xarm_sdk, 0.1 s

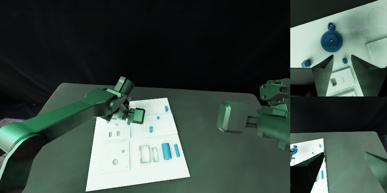R 347 -250 284, 76 1 -65, -1 -100 -2, 86. L 430 105 58, 35 -5 -94, -11 -99 1, 37. Camera 151 -14 558, 63 6 -78, 9 -100 -1
right.set_servo_cartesian([346.7, -249.5, 283.5, -178.6, -49.1, -1.5])
right.set_gripper_position(848)
left.set_servo_cartesian([429.8, 105.3, 57.6, 179.5, -20.7, -6.0])
left.set_gripper_position(361)

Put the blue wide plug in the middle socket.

right.set_servo_cartesian([346.8, -249.5, 283.7, -178.6, -49.1, -1.4])
left.set_servo_cartesian([415.3, 97.3, 49.8, 180.1, -18.5, -3.5])
left.set_gripper_position(285)
